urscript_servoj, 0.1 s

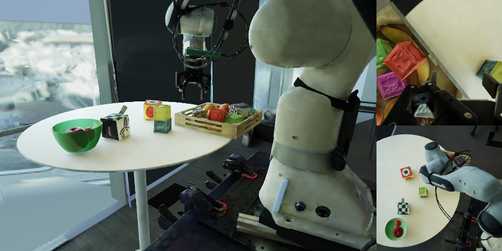R joints -33 20 0 -113 8 119 1, 475 -276 136, -13 22 -97, 61 79 10, 73. Camera -82 476 325, 58 -75 -31, -79 -61 0
servoj([-0.5791, 0.3536, 0.0062, -1.9708, 0.1353, 2.0723, 0.0250])
rq_move(43)

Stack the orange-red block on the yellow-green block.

servoj([-0.6390, 0.3914, -0.0414, -1.9409, 0.2407, 1.9995, 0.1539])
rq_move(44)
